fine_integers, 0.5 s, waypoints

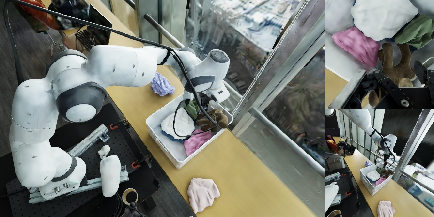R 694 -93 228, 2 -1 -100, 67 75 0, 58. Camera 282 -406 1033, 26 44 -86, 86 -51 0
69429,-9302,22819,11124,29197,-37,5822

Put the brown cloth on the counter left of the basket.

71105,-11975,16825,10672,29581,-79,5813
